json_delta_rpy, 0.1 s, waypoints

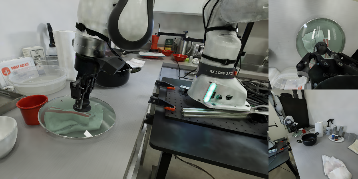R 432 227 96, 16 13 -98, -10 99 11, 46. Camera 181 562 352, 19 -87 -45, -96 -25 7

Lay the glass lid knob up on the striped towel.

{"arm": {"position": {"x": 1.7, "y": -0.5, "z": -1.4}, "rotation": {"roll": 0.2, "pitch": 0.1, "yaw": 0.3}, "grip": 0.06}}
